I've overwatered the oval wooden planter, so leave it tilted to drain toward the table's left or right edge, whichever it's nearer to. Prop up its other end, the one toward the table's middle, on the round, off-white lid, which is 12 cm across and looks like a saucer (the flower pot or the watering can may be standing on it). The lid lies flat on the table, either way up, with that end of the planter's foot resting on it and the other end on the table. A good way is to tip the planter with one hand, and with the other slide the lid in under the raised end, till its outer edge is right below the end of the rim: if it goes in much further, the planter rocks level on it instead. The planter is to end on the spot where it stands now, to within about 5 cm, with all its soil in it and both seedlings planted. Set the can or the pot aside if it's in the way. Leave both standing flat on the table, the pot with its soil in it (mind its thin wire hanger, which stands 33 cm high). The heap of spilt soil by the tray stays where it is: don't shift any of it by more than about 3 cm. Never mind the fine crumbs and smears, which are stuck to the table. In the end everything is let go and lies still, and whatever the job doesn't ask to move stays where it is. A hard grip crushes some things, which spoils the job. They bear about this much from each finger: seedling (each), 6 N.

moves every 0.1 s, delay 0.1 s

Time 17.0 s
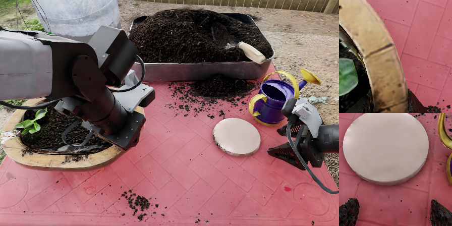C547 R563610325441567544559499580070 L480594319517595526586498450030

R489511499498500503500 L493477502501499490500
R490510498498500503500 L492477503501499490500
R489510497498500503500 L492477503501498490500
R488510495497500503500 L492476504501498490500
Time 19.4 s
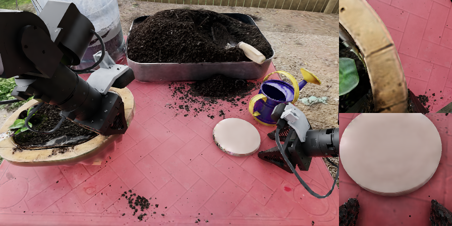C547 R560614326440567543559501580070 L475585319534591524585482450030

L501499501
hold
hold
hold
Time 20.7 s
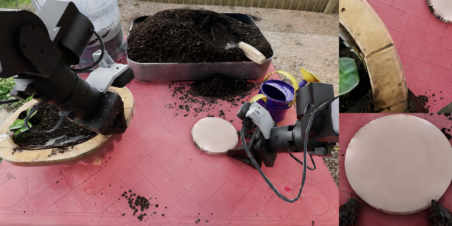C547 R539615328434564539553503585070 L475585319534591525585482451030

R476509515500501496500
R480508514500500496500
R477507515499498496500
R474509516498496496500
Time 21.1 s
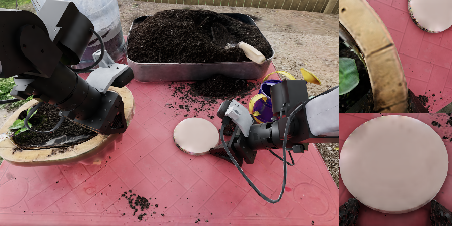C547 R529615330432563536548501588070 L475585319534591525585482451030

R479509514498497496500
R476509512498494496500
R473511510498491496500
R479511509498493496500
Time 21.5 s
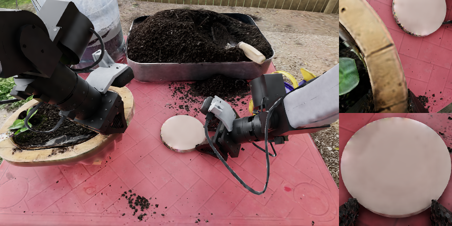C547 R520615334428562530540501592070 L475585319534591525585482451030

R477510507499489498500
R476512504499486499500
R470512504500481501500
R466514500500477503500
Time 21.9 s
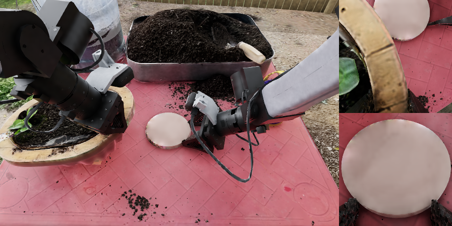C547 R510615338422559522528501596070 L475585319534591525585482451030

R469516495499476504500
R470516491499476504500
R471515487498475503500
R472517484497475503500
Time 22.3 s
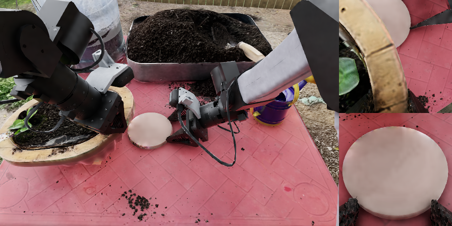C547 R499615340414551504504499600070 L475585319534591525585482451030

R482517484497482500500
R487516482496484499500
R489516481496485497500
R487516483496485498500
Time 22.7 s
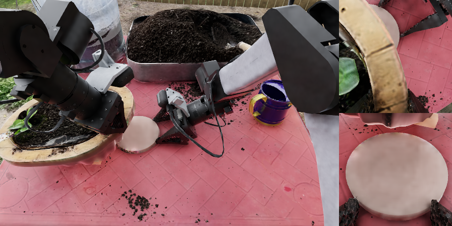C547 R491614339412545488485498599070 L475585319534591525585482451030

R489516483496487497500
R493518484496490496500
R495518485497492496500
R496519486497492495500
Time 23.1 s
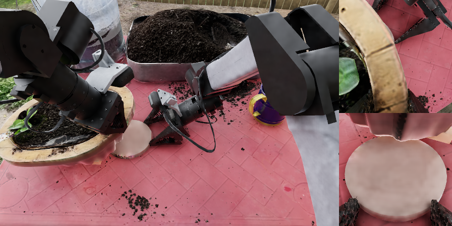C547 R486614337412542477474498597070 L475585319534591525585482451030

R495518487497492495500
R495518488497492494500
R496518488498493494500
R500518489498495493500
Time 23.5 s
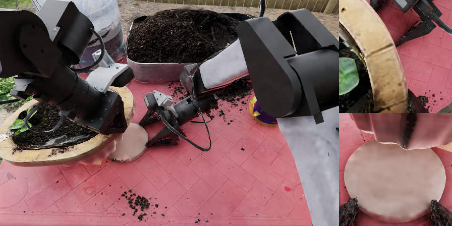C547 R484614336413540472468498595070 L475585319534591525585482451030

R502519491498497493500
R504519493498498493500
R504519494498498493500
R500500500500500500500
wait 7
R504497501 L501505500
R509494502 L502510500
R515489503 L504513500
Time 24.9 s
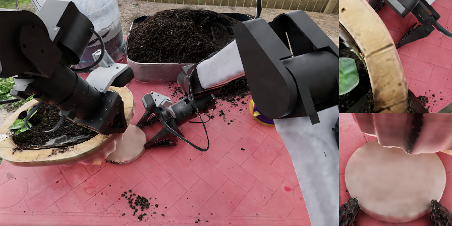C547 R483614335413540470466497594070 L475585319534591525585482451030

R521484505 L505515499500501501500
R517484506 L504514498
R519482510 L504514498
R518481509 L505514498499501500500
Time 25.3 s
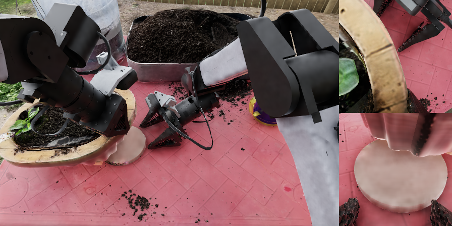C547 R486613334414540468465499594070 L476586319532591527586485451030

R517480509 L506514498
R515482508 L505513498
R514483508 L505513498498501500500
R513483507 L506513498
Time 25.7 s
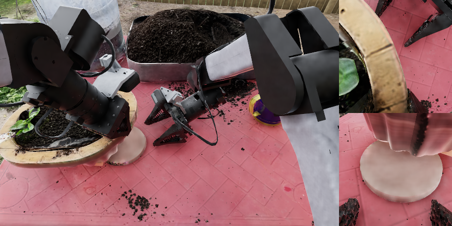C547 R489611335414539468465499593070 L477587319530591527586486451030

R514482508 L506514498
R514483508 L506514498
R511484508 L507515498498501500500
R509486507 L509515498
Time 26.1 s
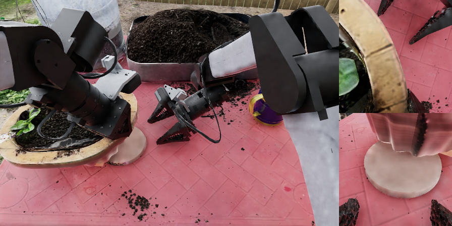C547 R491610335414539468464499593070 L477588319529592528586488451030

R507486507 L508514498
R507487507 L507512498497501499500
R506487508 L506511498497501498500
R506488507 L506511498497501498500
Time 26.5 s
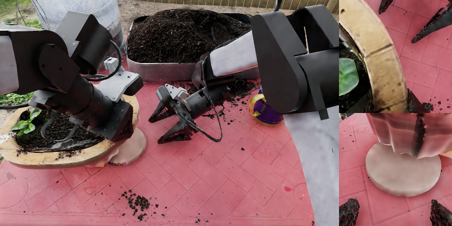C547 R492609335414539468464499593070 L478589319527592529587489451030

R504490504 L506511498497501498500
R502492502 L506511498497501498500
R500493501 L506511498497501498500
R499493501 L505509497497502498500
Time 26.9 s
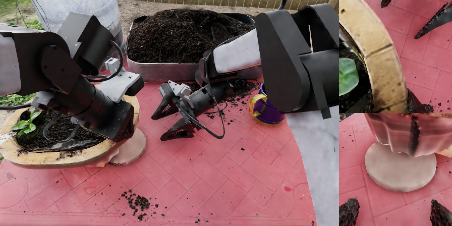C547 R493608336414540468465500594070 L478589320527592529587489452030

R499495501 L504508496497502499500
R499497501 L503508495497503499500
L503508495497503499500
L503508495497503499500
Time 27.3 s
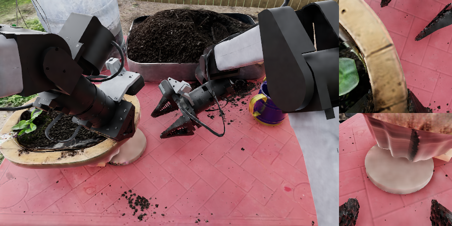C547 R493606337414540469465498594070 L479589320528591530588489453030

L503508495497503499500
L503508495497503499500
L503508494497503499500
L503508494497503499500
L503508494497503499500
L503508494496503500500
L502508494496503500500
L502508494497503500500
L503508494496503500500
L502508494496503500500
L501505492496503500500
L500502490496503500500
L500502490496503500514
L500502490496503500509
L499503490496503500500
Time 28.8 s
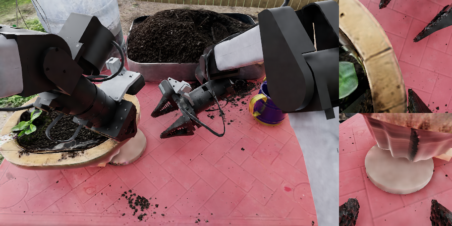C547 R493606337414540469465498594070 L479589320530591530587487453038

L495504489496502502500
L495505489496502503500
L495505489496501503500
L495504489496501502500
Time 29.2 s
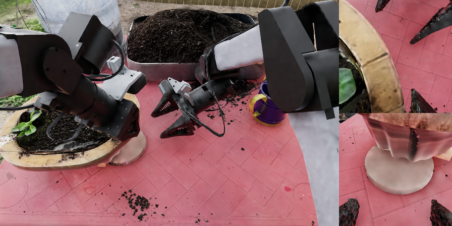C547 R493606337414540469465498594070 L480589321531590530586487451040

L494500490496500502500
L493494491496500502500
L492485492497500501500
L492474497
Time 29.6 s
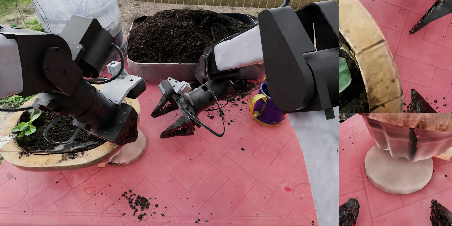C547 R493606337414540469465498594070 L479590318529592526586487450039

L489460498
L488451498503498499500
L487449497504498499500
L486453493503498500500
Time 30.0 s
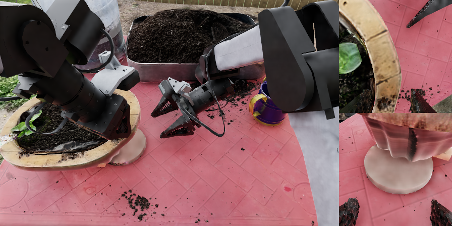C547 R493606337414540469465498594070 L477582316530593523585485450039

L489468494
L492479497
L495487500
L496488504504498500500
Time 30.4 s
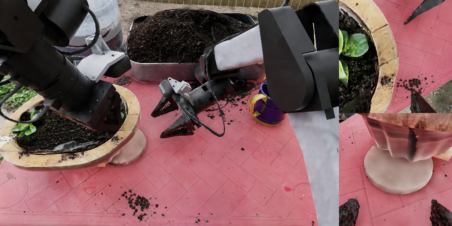C547 R493606337414540469465498594070 L474575313529593522585485450039

L497487507505498499500
L497486508505498499500
L497487508505498499500
L499490506504499500500
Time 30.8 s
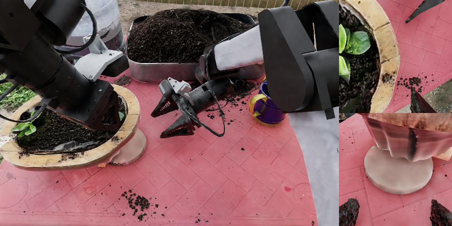C547 R493606337414540469465498594070 L474573313529593523586485451039

L499496502
L499499501
hold
hold
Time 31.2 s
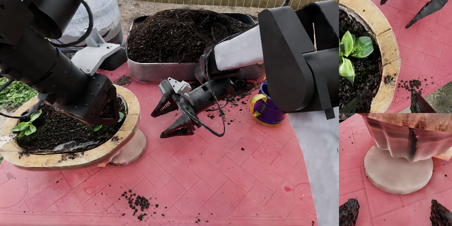C547 R493606337414540469465498594070 L474572314530592526586486451039

hold
hold
hold
hold
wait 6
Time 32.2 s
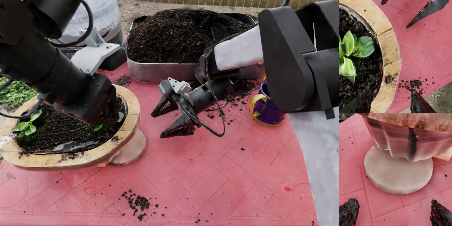C547 R493606337414540469465498594070 L473572314529592526586486451039

done
